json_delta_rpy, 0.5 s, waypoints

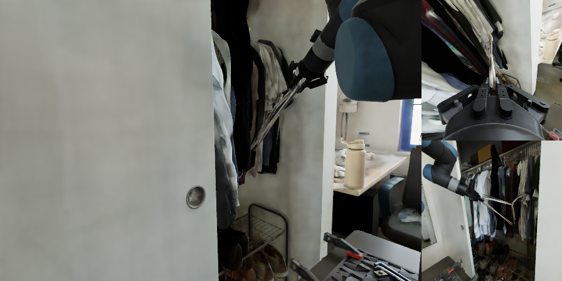R 430 -211 498, 76 -41 -51, -64 -61 -46, 15. Camera 30 474 405, 80 -59 -12, -60 -80 -3

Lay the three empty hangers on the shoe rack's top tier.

{"arm": {"position": {"x": 49.4, "y": 24.6, "z": -219.4}, "rotation": {"roll": 12.8, "pitch": -2.4, "yaw": -29.7}, "grip": 0.00}}
